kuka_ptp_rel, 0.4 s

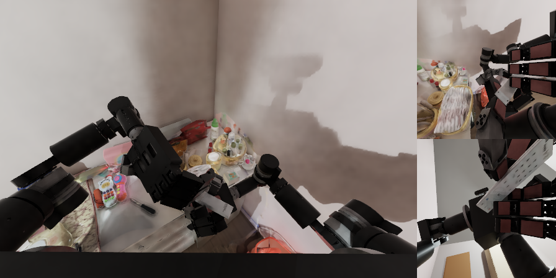R joints 138 -94 -130 -48 -58 -89 -125, 312 -5 377, 10 63 77, -98 22 -5, 14, tips -25 91 161, -20 130 157, -38 118 106, -36 140 84. L joints 23 90 -29 -57 41 -95 -51, 364 67 403, -47 -5 -88, 21 96 -17, 59, tips -25 -98 157, -20 -158 170, -29 -180 147, -28 -198 118. Torso joints 26. Base. Camera 111 -2 862, 68 -1 -73, 0 -100 1

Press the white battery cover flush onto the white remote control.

R: GRIP(12.2)
L: PTP_REL {A1 -0.01, A2 -0.27, A3 -0.09, A4 0.12, A5 -0.08, A6 -0.38, A7 0.17}
L: GRIP(58.4)
